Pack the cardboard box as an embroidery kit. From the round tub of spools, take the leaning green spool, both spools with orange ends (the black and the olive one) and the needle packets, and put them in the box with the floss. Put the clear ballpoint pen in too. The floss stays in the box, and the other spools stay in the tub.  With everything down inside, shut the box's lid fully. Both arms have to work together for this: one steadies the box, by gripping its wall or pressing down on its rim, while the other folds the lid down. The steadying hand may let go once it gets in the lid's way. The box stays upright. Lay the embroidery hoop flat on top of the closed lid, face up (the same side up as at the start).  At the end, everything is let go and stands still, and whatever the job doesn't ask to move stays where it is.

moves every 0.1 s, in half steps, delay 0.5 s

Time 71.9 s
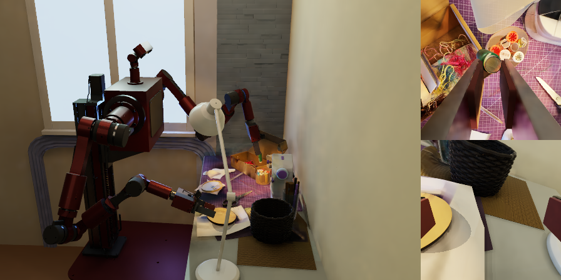C520 R504681571593535488500470405091e372697560 L558674696526595485503484401014e505658751

L505506525493494493500
L506514521495496495500
L506522517
L503524516498498498500
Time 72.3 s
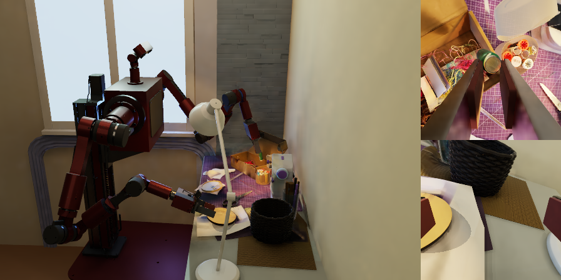C520 R504681571593535488500470405091e372697560 L559675702532593481506478403014e503664756

L504522518
L506522517498498498500
L505522515
L502526512
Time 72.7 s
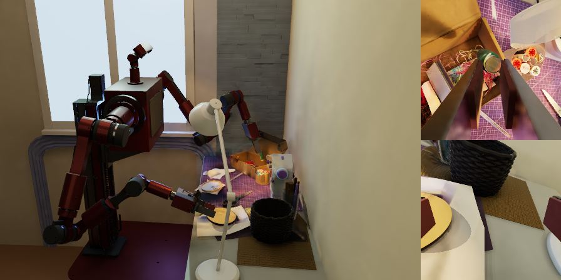C520 R504681571593535488500470405091e372697560 L561677706535591478509474404014e501669761

L503528505
L503528504
L501528504
L501528504
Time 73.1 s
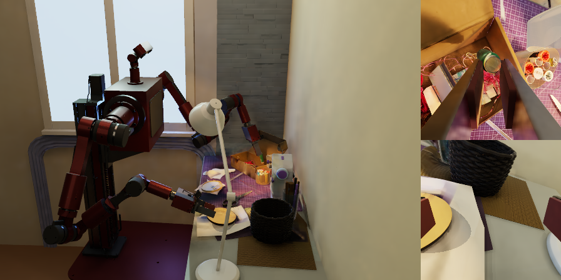C520 R504681571593535488500470405091e372697560 L562682710537590477510472405014e499674764

L503528504
L503526504
L501518504
L500508502500500500514
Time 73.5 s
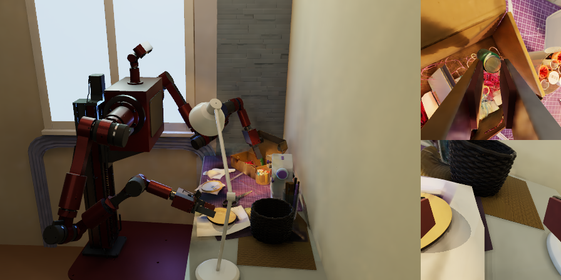C520 R504681571593535488500470405091e372697560 L562688711537590477510471405014e497677767

L500502500500500500509
hold
hold
hold
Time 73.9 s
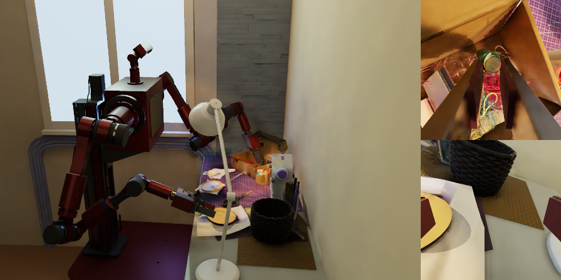C520 R504681571593535488500470405091e372697560 L563693712537590477510471405014e495679769

L483464487
L464426473500500498500
L453422460
L448432455
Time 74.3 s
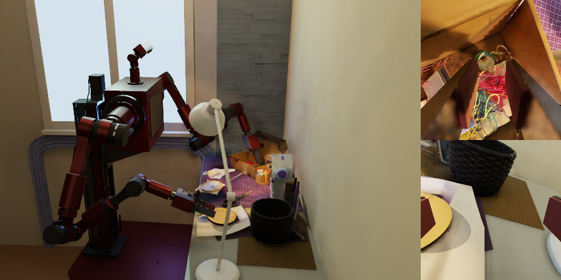C520 R504681571593535488500470405091e372697560 L563693712537590477510471405024e495679767

L468464474
L493492493
hold
hold
hold
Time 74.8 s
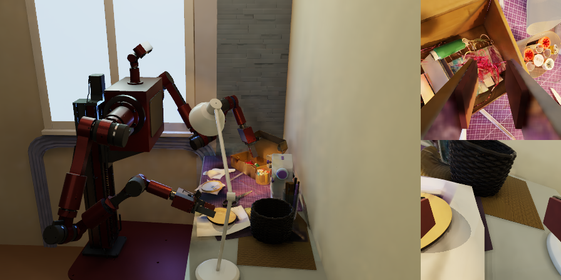C520 R504681571593535488500470405091e372697560 L553679705538590477510471405024e497675761

L502500498500502500500e500500500
L505502493504508497500e497500496
L509506486507516493500e495502493
L515510481510524490500e494502491
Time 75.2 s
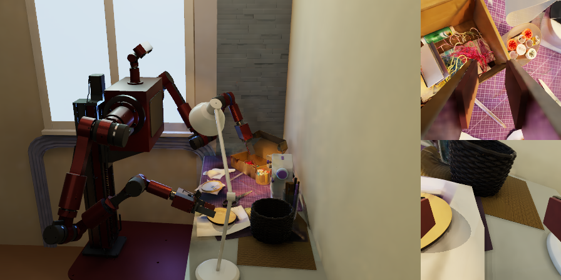C520 R504681571593535488500470405091e372697560 L552677703538589476509471405023e497674757

L518512476512530489500e493502487
L521512471514532487500e491502485
L520514469517536484500e491502485
L520516469519538482500e491502484
L522516469521538482500e488502482
L522516469521540484500e490500482
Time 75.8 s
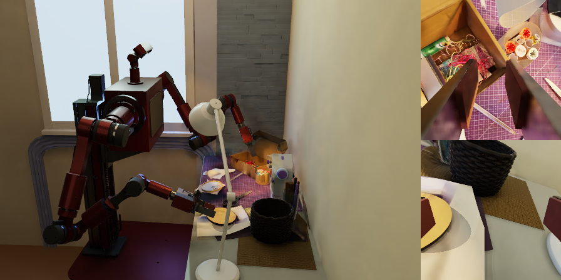C520 R504681571593535488500470405091e372697560 L555679700540589477490479403023e496674756

L520514469521538484500e491500484
L517512472519534484500e491500484
L516512476518530486500e491500487
L512510479516526489500e494500489
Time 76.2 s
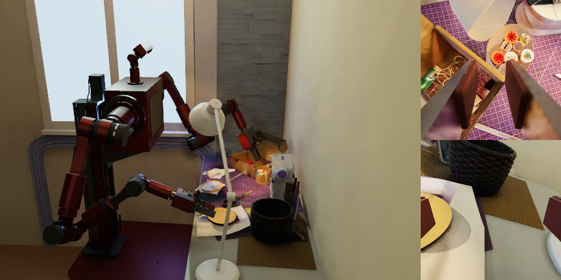C520 R504681571593535488500470405091e372697560 L561683693545586477457499410023e493675752

L507506484513518491500e496500491
L504504491505510497500e497500495
L502502498e498500498
hold
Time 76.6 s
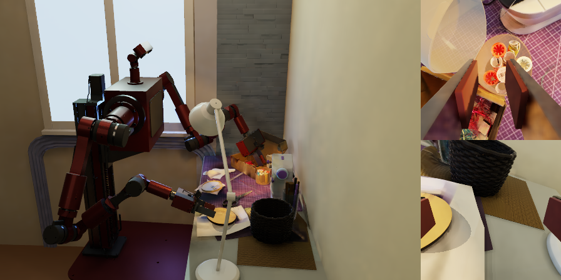C520 R504681571593535488500470405091e372697560 L564685688549584478438515423023e492675750

hold
hold
hold
L503504504500500500490
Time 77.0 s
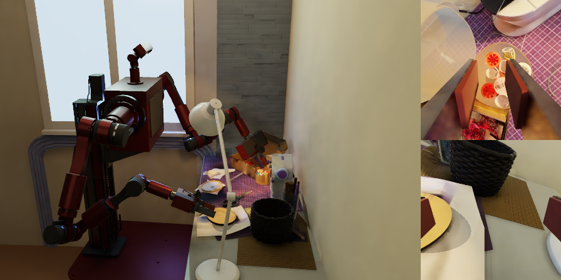C520 R504681571593535488500470405091e372697560 L566686686550584478432522430023e491675748

L505508507500500500490
L507510507500500500489
L505508505500500500491
L505506505
L505506505
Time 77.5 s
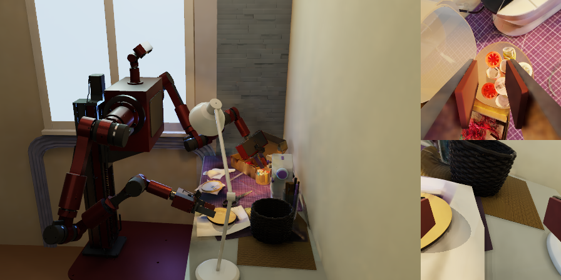C520 R504681571593535488500470405091e372697560 L566686686550584478432522430017e491675748

L505506505
L505504503
L502506502502502500500
L502506502
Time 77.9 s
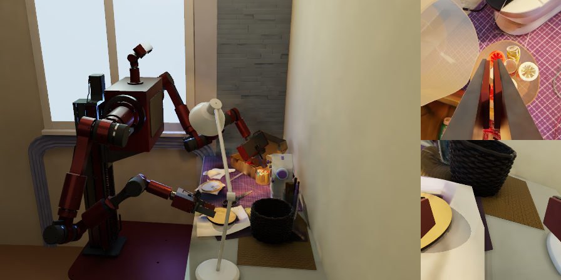C520 R504681571593535488500470405091e372697560 L567688687550583478432522430003e491676749

L502506502
L500506500
L500504500
L500504500
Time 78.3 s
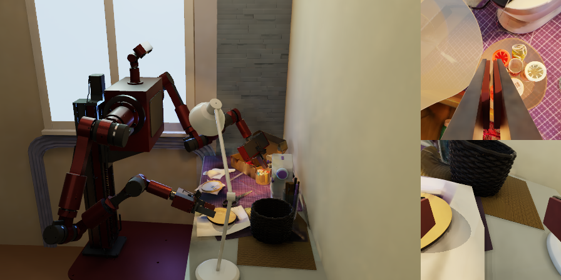C520 R504681571593535488500470405091e372697560 L568689687550584478432522430002e491676750

L500504500
L498500498500500500507
L495496495498500500507
L495498495498500500508
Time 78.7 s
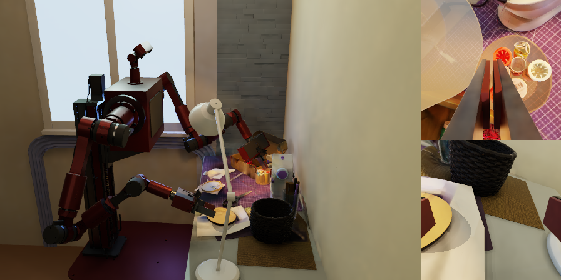C520 R504681571593535488500470405091e372697560 L568690688550584478432522430002e491676751

L497500496500500500507
L498502498500500500507
L496502499500500500506
hold
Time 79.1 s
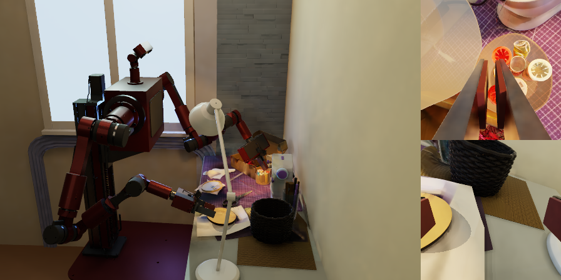C520 R504681571593535488500470405091e372697560 L568691687550584478432522430007e490677751

hold
hold
hold
L501504504
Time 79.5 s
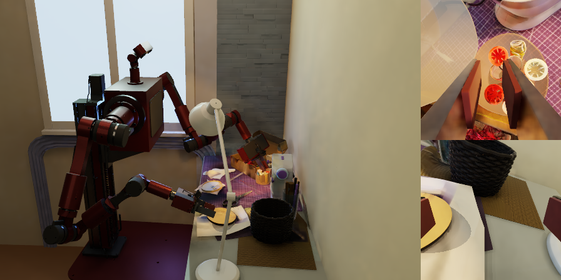C520 R504681571593535488500470405091e372697560 L567691687550584477431522431019e490677751

L502510508500498498500
L499510506
L495506505
L495502503
L496504501
L498502500502500502495
L498500500502500502495
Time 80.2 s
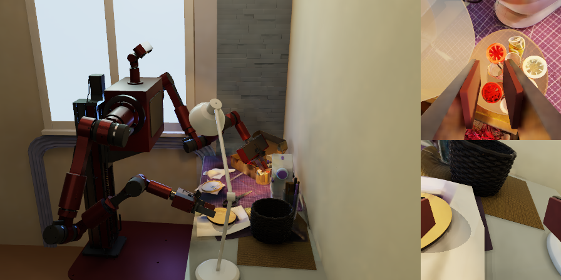C520 R504681571593535488500470405091e372697560 L567692688551583477432522430019e489678751

L500500500500500500495
L500502502500500500495
L500500500500500500495
L500500500500500500507
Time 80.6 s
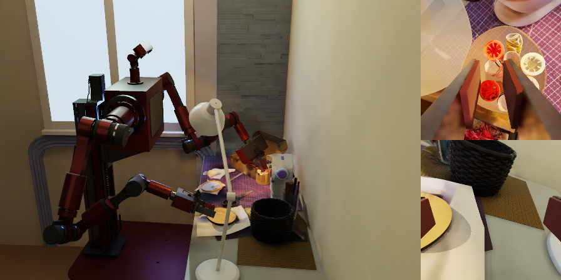C520 R504681571593535488500470405091e372697560 L566692688551583478432523430017e489679752

hold
L499484496
L498470492
L501454496
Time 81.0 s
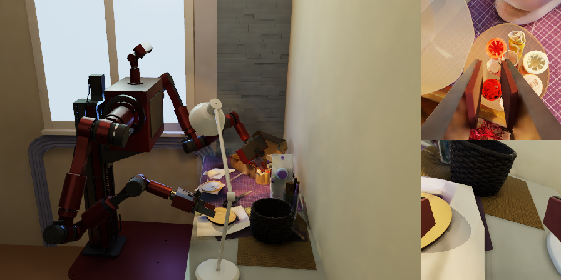C520 R504681571593535488500470405091e372697560 L566692688551583478432523430015e489679751

L502440498
L500428498
L500420500
L502452500
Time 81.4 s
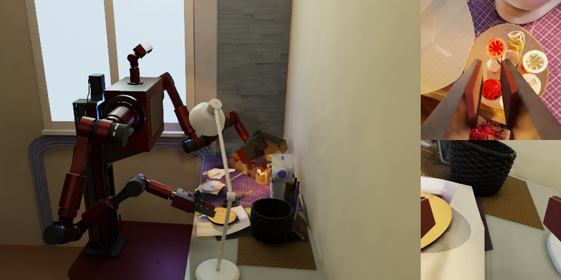C520 R504681571593535488500470405091e372697560 L566689688551584478432523430015e490676750

L502488498
hold
hold
hold
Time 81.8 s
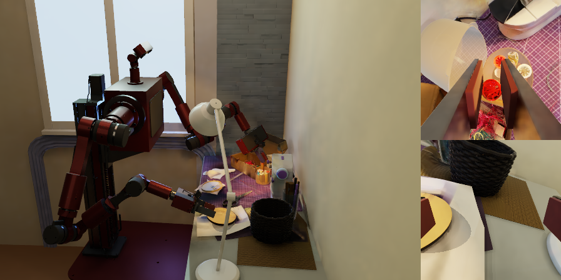C520 R504681571593535488500470405091e372697560 L566675688551584478432523430015e494671747

L496500513505502505500
L495498525510502510500
L496496529513500512500
L496496523512500510500
L498498523510500510500
L497502525510500510500
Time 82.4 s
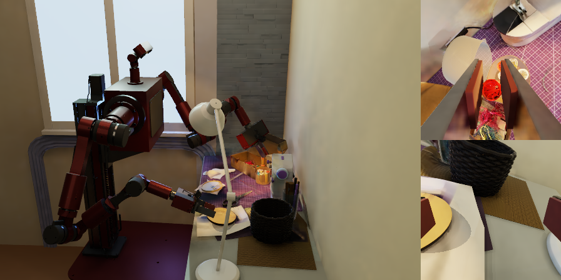C520 R504681571593535488500470405091e372697560 L565674688549585479431523431015e496667745

L497502527512500510500
L497502527512502510500
L500500518507500507500
L500502518510500508500
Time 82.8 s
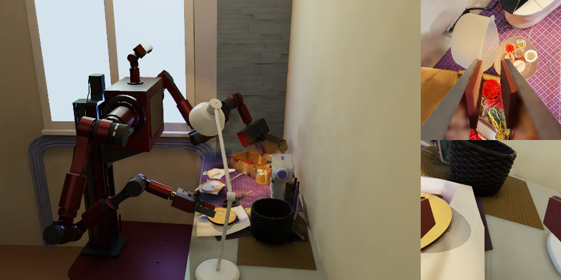C520 R504681571593535488500470405091e372697560 L565673694542590487429523433015e499663745

L497506525513502514500
L497508527515500513500
L500504518510500508500
Re498504511 L503510514505500505500
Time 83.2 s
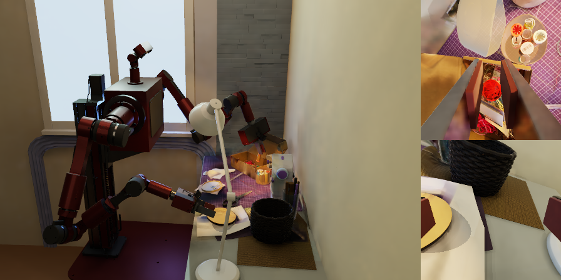C520 R504681571593535488500470405091e372697560 L564674699536593494427523435015e501659745

Re498504513 L503520516
L503522516503500504500
L503524516
L505522515502502502500
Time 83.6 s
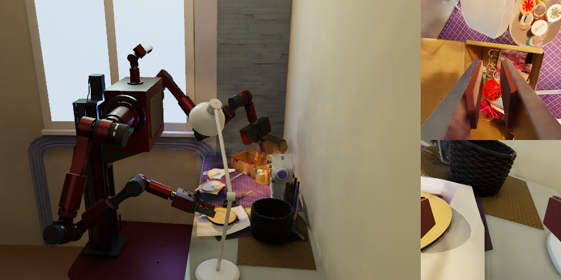C520 R504681571593535488500470405091e372697560 L564675704527596502425523438015e503656745

L503522516
L504522511
L507526507
L507526507
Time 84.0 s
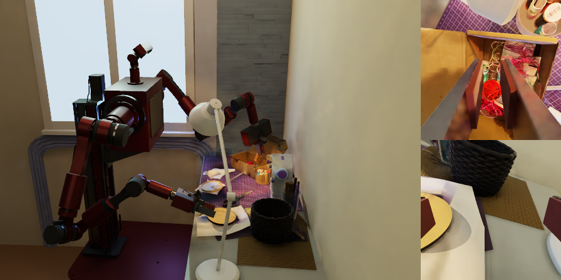C520 R504681571593535488500470405091e372697561 L564679707525597505425522438015e504657747

L507526507
L507526507
L508526509
L507526507
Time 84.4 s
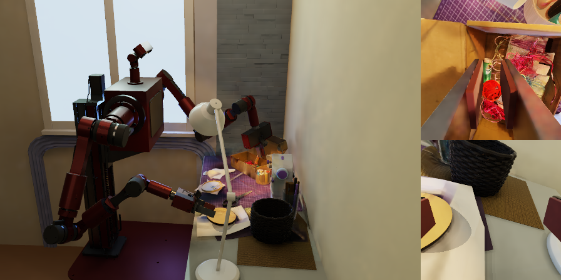C520 R504681571593535488500470405091e372697561 L565684710524597505424522439015e504660750

L503516504
L500504502502500500514
L500500502502500500508
hold
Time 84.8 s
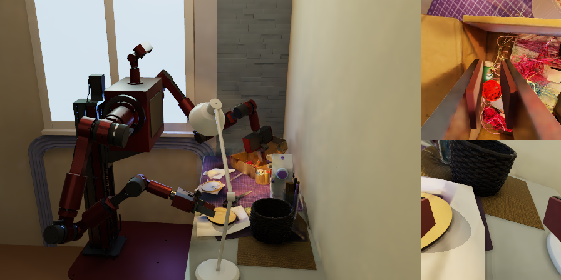C520 R504681571593535488500470405091e372697562 L567690711524597505424522439015e503662752

hold
hold
hold
hold
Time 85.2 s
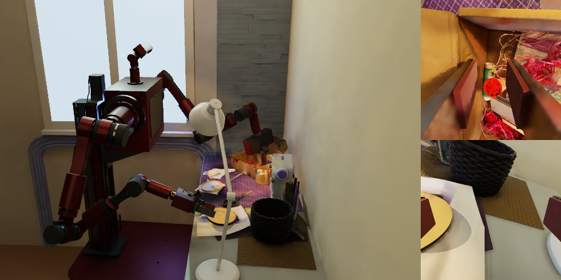C520 R504681571593535488500470405091e372697562 L567692712524597506424523439024e503663753

L499490504498498500500
L496478509
Re498504513 L494476509498500498500
Re498504513 L494476509
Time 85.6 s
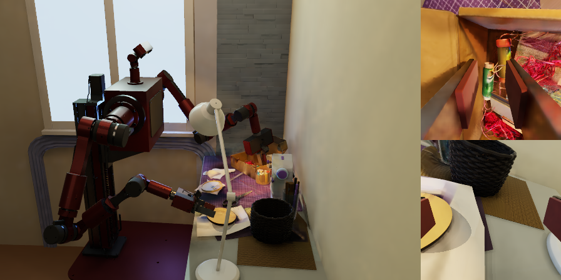C520 R504681571593535488500470405091e372697562 L567692712524597506424523439023e503663753

L494476511498498498500
L494476511
L495484507
R510480531500500500460 L487472529493496495500
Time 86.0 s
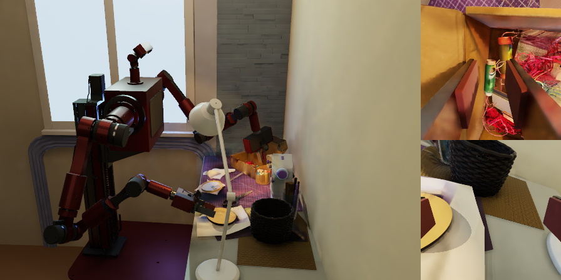C520 R504681571593535488500469405091e372698562 L567689713525597505425523438023e503663753

R520460561500500500460 L478456555488494490500
R526450568500500498467 L478448562487494488500
R528450568500500498479 L477450560488494490500
R528452568502500498493 L477446560488494490500
